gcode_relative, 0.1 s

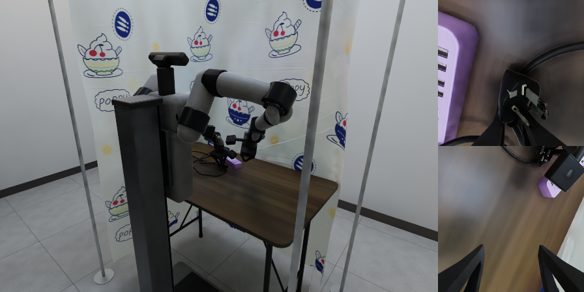R 338 -118 155, 32 44 -84, 76 41 50, 51. L 425 99 18, 17 0 -99, -99 3 -17, 16. Camera -645 -751 628, 73 59 -34, 63 -78 0

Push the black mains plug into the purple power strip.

T1 G91 G1 X0.0 Y0.0 Z0.0 A0.0 B0.0 C0.0 S52.0
T2 G91 G1 X-0.2 Y-1.1 Z4.0 A0.0 B0.0 C0.0 S0.0
